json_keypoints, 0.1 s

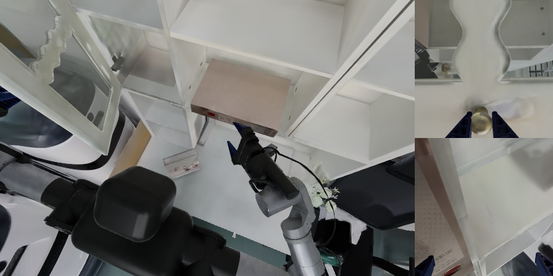R 397 -179 511, 70 58 -42, -52 0 -85, 85. L 190 259 827, 57 -82 0, 0 0 100, 19. Camera 82 -196 1159, 38 14 -92, 34 -94 0
{"right": {"points": [313.7, -249.1, 561.0, 424.6, -179.6, 555.3, 370.2, -179.1, 465.8]}, "left": {"points": [121.7, 357.5, 827.1, 189.9, 258.7, 846.1, 189.7, 258.8, 807.1]}}

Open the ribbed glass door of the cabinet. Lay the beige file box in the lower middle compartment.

{"right": {"points": [325.2, -249.5, 561.3, 436.3, -180.4, 555.4, 381.5, -179.7, 465.8]}, "left": {"points": [121.7, 357.4, 827.1, 189.9, 258.6, 836.6, 189.8, 258.7, 816.6]}}
